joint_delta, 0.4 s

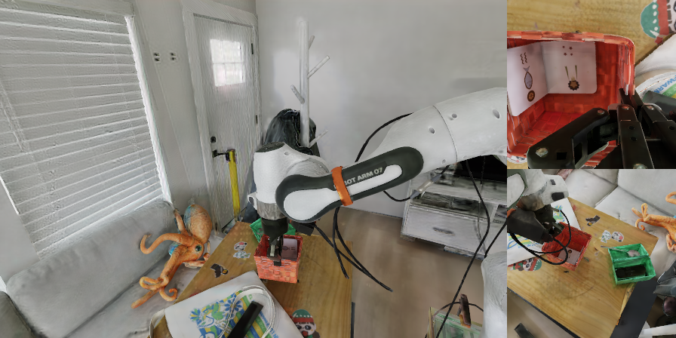R joints 12 -2 -2 -117 -2 114 -6, 529 81 131, -2 -3 -100, -28 96 -3, 5. Camera 281 572 635, 49 -79 -37, -86 -51 -6

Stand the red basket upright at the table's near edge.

R503270536231462548629495
